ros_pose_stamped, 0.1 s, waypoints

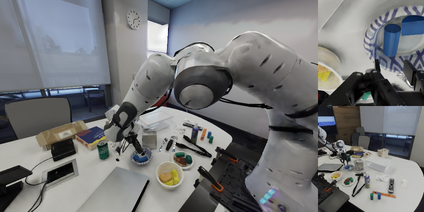R 562 167 86, -25 -38 -89, 93 -33 -12, 42. Camera 85 490 611, 68 -65 -34, -68 -73 4
pose: {position: {x: 0.5620, y: 0.1675, z: 0.0859}, orientation: {x: 0.787, y: 0.571, z: -0.221, w: 0.084}}
gripper: {position: 0.0416}

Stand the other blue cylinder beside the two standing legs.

pose: {position: {x: 0.5695, y: 0.1717, z: 0.0739}, orientation: {x: 0.781, y: 0.575, z: -0.227, w: 0.087}}
gripper: {position: 0.0418}
